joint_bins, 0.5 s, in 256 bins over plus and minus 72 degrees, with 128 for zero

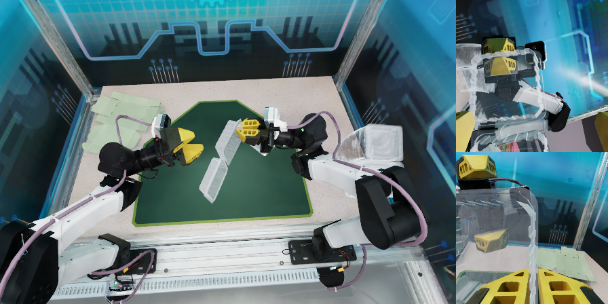R joints 17 80 35 60 -63 2, 276 -63 282, 15 98 12, 96 -17 20, 5. L joints -24 66 27 58 52 -91, 223 57 306, 20 -96 19, -27 13 95, 92. Camera -136 -6 824, 53 -3 -85, -6 -100 0

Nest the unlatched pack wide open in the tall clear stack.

88 91 139 33 140 115 0 119 155 160 98 110 162 255
